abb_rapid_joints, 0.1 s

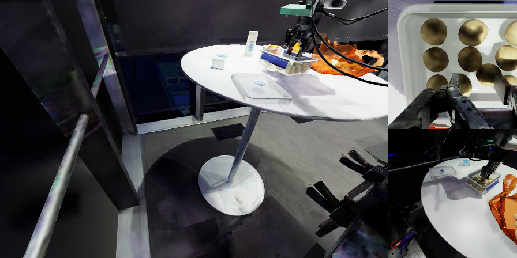R joints -10 39 -13 -83 11 120 76, 671 -250 58, 0 0 -100, 98 -19 0, 50. Camera 300 522 226, 63 -44 -64, -54 -84 4
MoveAbsJ [-10.5,39.4,-13.0,-83.4,11.2,119.6,75.9], vmax, fine, tool0;
g_MoveTo 49.6;

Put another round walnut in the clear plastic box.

MoveAbsJ [-10.5,38.9,-13.1,-83.4,11.1,119.2,75.9], vmax, fine, tool0;
